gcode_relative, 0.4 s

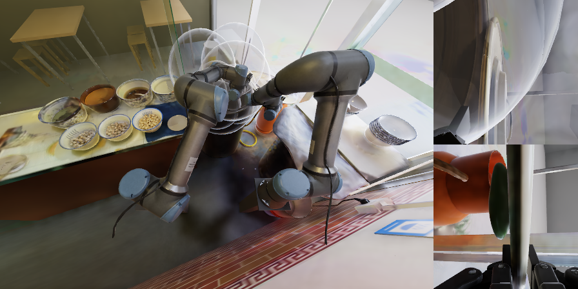R 695 -523 10, 77 -55 -31, 17 -28 94, 15. L 800 -260 100, 84 -47 -28, 17 -26 95, 88. Camera -134 -2 747, 50 -2 -86, 0 -100 2

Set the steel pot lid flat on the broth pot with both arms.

T1 G91 G1 X-3.6 Y2.4 Z0.5 A-0.1 B0.1 C0.0 S0.4
